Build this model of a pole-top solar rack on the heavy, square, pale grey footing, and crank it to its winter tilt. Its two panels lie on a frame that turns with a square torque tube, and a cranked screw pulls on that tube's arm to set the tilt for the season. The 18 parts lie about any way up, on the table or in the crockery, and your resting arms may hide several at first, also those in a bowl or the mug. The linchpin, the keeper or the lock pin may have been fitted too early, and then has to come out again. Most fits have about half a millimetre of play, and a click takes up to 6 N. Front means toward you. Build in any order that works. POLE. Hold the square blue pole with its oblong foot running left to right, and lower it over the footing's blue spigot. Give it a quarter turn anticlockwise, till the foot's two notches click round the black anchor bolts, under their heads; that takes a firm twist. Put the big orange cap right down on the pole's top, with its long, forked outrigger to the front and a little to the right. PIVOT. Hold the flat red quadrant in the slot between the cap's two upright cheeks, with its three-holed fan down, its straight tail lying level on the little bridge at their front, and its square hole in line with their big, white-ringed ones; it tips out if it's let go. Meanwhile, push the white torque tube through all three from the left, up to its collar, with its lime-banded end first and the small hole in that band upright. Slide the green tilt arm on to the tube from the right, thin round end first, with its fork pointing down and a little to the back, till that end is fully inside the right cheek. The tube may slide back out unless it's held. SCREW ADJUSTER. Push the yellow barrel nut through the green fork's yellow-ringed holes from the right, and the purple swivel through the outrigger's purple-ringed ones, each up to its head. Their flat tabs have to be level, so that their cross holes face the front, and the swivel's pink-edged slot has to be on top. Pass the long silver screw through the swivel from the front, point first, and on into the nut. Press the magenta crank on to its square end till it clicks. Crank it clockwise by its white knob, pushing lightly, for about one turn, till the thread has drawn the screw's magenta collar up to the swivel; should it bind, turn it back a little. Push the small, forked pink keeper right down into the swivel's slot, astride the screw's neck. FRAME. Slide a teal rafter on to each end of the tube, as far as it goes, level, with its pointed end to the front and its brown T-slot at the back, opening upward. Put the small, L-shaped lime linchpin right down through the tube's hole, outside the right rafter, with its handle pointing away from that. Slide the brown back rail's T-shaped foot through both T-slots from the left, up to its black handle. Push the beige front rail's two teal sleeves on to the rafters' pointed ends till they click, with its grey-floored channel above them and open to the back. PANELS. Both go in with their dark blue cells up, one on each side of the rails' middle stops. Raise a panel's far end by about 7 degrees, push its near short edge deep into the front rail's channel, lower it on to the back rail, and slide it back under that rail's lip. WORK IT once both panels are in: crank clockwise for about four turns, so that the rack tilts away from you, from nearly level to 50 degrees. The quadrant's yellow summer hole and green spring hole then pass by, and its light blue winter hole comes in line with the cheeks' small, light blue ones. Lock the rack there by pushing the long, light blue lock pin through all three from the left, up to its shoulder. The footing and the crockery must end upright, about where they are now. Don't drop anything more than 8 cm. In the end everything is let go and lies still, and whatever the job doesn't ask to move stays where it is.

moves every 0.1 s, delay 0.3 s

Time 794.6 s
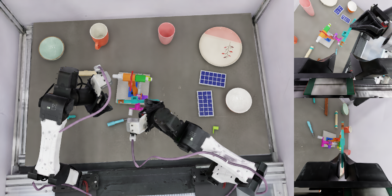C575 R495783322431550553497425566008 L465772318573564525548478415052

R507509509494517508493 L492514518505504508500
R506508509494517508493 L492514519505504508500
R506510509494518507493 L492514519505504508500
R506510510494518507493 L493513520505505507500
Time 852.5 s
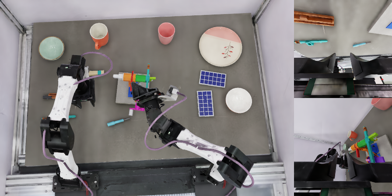C575 R487794343474511596539592500033 L433837330508599489599493513052

hold
R497500500500499499500 L497503497498495503500
R495499498500498498500 L495504495498490506500
R492498497500496496500 L492505494498486509500
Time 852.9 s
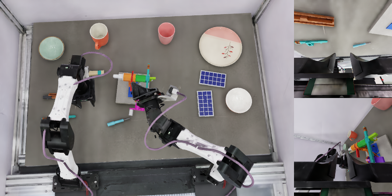C575 R487794343474511596539592499033 L433837330508599489599493513052

R491498496499496495500 L491505494499484511500
R491500496499495494500 L491503496501483512500
R491503496498495493500 L490501496502483512500
R491505496498495493500 L490500497503482512500
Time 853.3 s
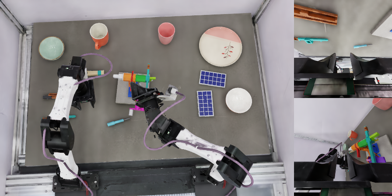C575 R485793343473511596540592501033 L431839328503599486597500523052

R491506495498495493500 L490501497504482512500
R491505495498495493500 L489501498504482513500
R492505494499495493500 L489502498504482513500
R492504495499495493500 L489502499504482513500
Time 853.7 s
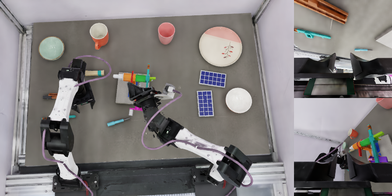C575 R483792342470513594544590502033 L429840326495599486592510538052

R492505494499495493500 L489502498505482513500
R492505495498494493500 L488502498505483513500
R492505494498494493500 L487501498506483513500
R492505494499494493500 L487500499506483514500
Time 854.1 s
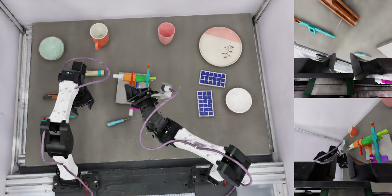C575 R480793340466515593548587504033 L427842325487598486584518551052

R492505494499495493500 L486501499507483514500
R492506494499495493500 L486501499507483514500
R492506494499495494500 L486501498507483514500
R493505494499495494500 L485500499508483514500
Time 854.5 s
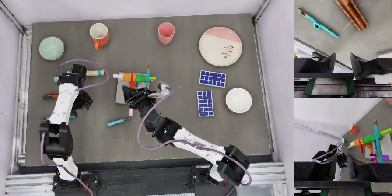C575 R478793339462517591553585506033 L424843323479597486573525564052

R494505494499495494500 L485500499508483514500
R493505494499494494500 L484500499509483514500
R493505494499494494500 L484500500509483514500
R493506493499494494500 L484500500510484514500
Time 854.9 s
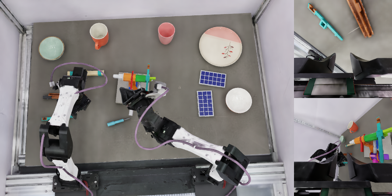C575 R476794337459520589557582508033 L421844322469594487557530577052

R493507493499495494500 L483500500510484515500
R493507493499495494500 L483499500510484515500
R493507493499495494500 L482498500511484515500
R493508494499494495500 L482498500511485515500
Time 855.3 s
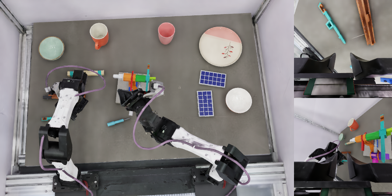C575 R474795336456522587560579511033 L418845321462592487543530585052

R494508493500494495500 L481497500511485515500
R494509493500494495500 L481496501512485515500
R494510493500495495500 L481497501512486515500
R493513493500495495500 L481496500513486515500
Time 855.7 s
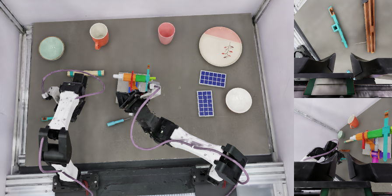C575 R472797334452525584563576514033 L414846320452587488525526593052

R493516493500495495500 L481495500513486515500
R495517494500495496500 L481494501514486515500
R496518495500496497500 L480494501514487515500
R497520496500497498500 L480495502514488514500
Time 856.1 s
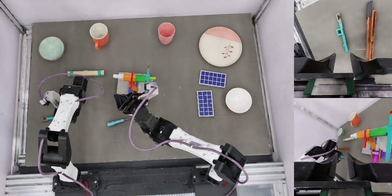C575 R470799333450526582565574517033 L411847319445583489511520597052

R498524496 L481495504515489514500
R499526496 L479499506513491512500
R499524497 L477502505511494511500
R500519498500498500500 L477504505508496509500
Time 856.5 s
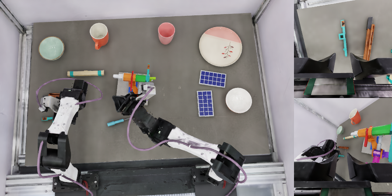C575 R468802332447527581567572519033 L407847319437578492496507600052

R500513498 L481501504506497508500
R501512498 L482499503504497506500
R503513498500500500500 L484499499501498505500
R504516499 L485501495499498504500
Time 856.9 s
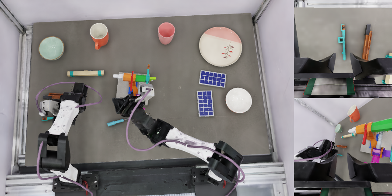C575 R468807331447528580567571520033 L404849319433574495492499600052

R504519498499500498500 L485501493498499504500
R504519498 L485501493497499504500
R504518498499500498500 L485501493497500504500
R504515499 L487499495497500504500
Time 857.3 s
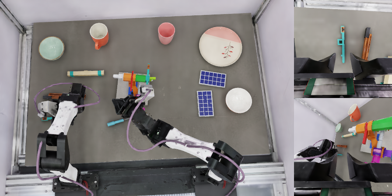C575 R467809331446528579567571520033 L402850319433574494489498599052

R504512499 L488499496497501504500
R504510499 L490497497498501504500
R504510499 L490497497498501504500
R504510499 L490497497498500504500
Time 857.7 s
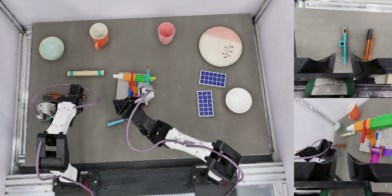C575 R468811331446529579568570520033 L401851318433574493489499599052

R504510499 L490496497498500504500
R504508499 L491496498498500503500
R502503500 L494497498
L497498499
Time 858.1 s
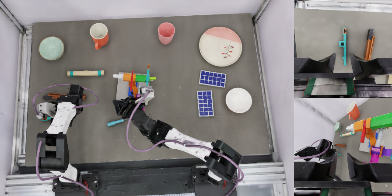C575 R468812330446529579568570520033 L400851318433574493489499599052

R500498501
hold
hold
hold
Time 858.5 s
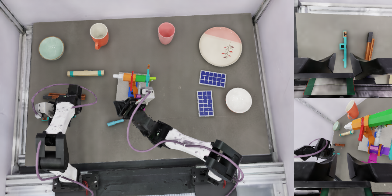C575 R468813330446530579568570520033 L398851317431572492489500599052

L499502502501501500500
L496505504
L494507504
L492510504
L492512502
L492514502
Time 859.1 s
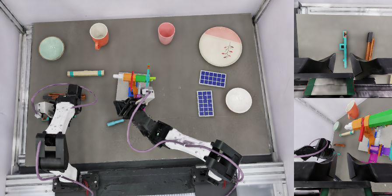C575 R468813330446529579568570520033 L397851318431572493490501599052

L492514502
L492513503
L494512503
L495512501
